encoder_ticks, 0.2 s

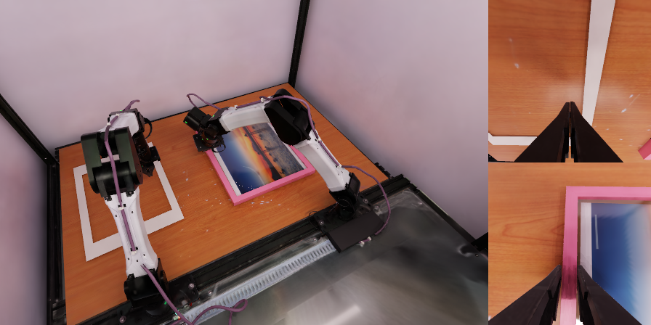R joints 38 137 104 -29 20 32, 483 -10 29, 57 0 -82, -1 -100 0, 20. L joints -11 128 103 -65 0 -11, 419 226 47, -1 1 -100, 1 -100 -1, 0. Camera -250 178 782, 59 -29 -76, -44 -90 0
2477,3602,3233,1720,2280,2417,20,1929,3505,3216,1303,2043,1920,0

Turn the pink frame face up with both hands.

2476,3601,3234,1714,2278,2411,36,1929,3505,3216,1303,2043,1920,0
